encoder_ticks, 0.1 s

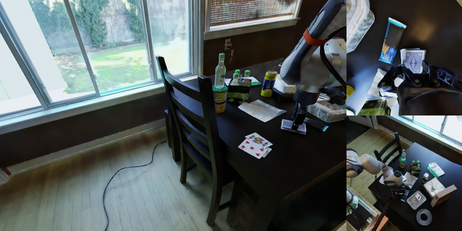R joints -25 26 -10 -132 12 158 -79, 416 -310 24, 0 1 -100, -54 84 1, 60. Camera 103 396 492, 77 -33 -55, -44 -90 -7
1761,2342,1934,544,2181,3844,1152,60

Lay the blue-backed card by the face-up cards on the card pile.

1761,2339,1933,541,2181,3842,1151,53
